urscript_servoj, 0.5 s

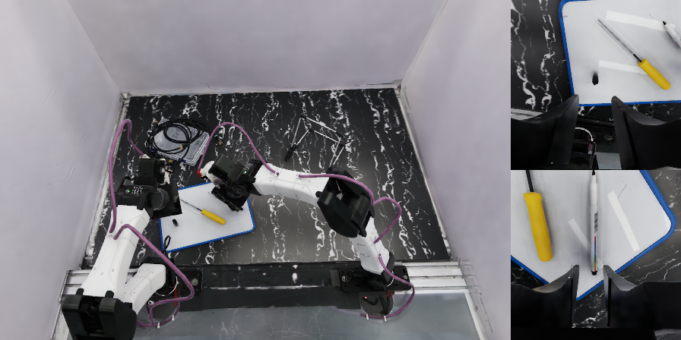R joints 59 121 94 -38 -1 0, 240 107 45, 20 37 -91, 87 -49 0, 30. L joints -5 55 47 -59 -6 -14, 185 295 117, 42 7 -91, 19 -98 1, 44. Camera -176 30 968, 50 1 -87, -2 -100 -2
servoj([1.0357, 2.1069, 1.6381, -0.6687, -0.0235, -0.0034]) # right
rq_move(168) # right
servoj([-0.0870, 0.9594, 0.8240, -1.0220, -0.1108, -0.2493]) # left
rq_move(129) # left

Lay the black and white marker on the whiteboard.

servoj([1.0328, 1.8750, 1.5505, -0.7011, -0.0309, -0.0115]) # right
servoj([-0.1034, 0.8439, 0.9208, -1.2892, -0.1119, -0.2636]) # left
